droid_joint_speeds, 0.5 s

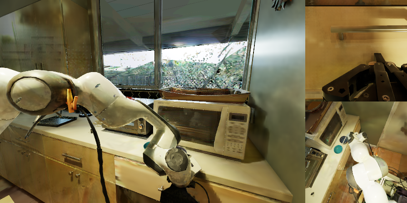R joints -44 41 -1 -99 66 147 -108, 564 -464 -81, 58 10 -81, -15 99 2, 0. Camera 33 -602 431, 86 49 -17, 49 -87 0

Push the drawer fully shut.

[-0.02, 0.00, 0.02, -0.01, -0.01, 0.01, 0.00, 1.00]
